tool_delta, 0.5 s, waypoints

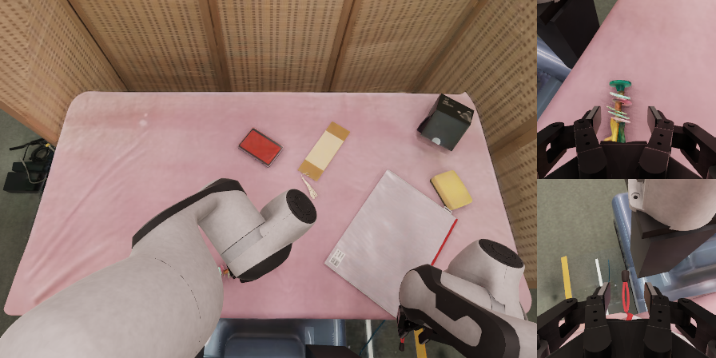R 361 800 -95, -13 86 -48, -96 0 27, 40. L -81 786 71, -45 87 -21, -43 0 90, 53. Camera 870, 2 94 35, 100 -2 0

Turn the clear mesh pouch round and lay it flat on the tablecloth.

R501495554500500500501 L480492552500500500501
